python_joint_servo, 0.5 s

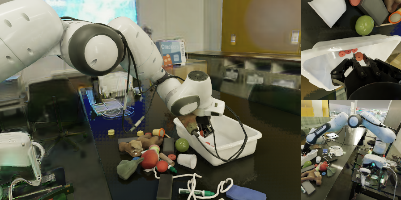R joints 9 64 9 -72 20 160 -2, 798 248 95, 35 34 -87, 0 93 36, 34. Camera 268 -431 528, 36 89 -30, 92 -39 -7
arm.servo_j([0.159, 1.113, 0.163, -1.265, 0.344, 2.785, -0.027])
arm.gripper.move(0.034)

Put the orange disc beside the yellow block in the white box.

arm.servo_j([0.221, 1.341, 0.109, -0.942, 0.328, 2.722, 0.044])
arm.gripper.move(0.000)
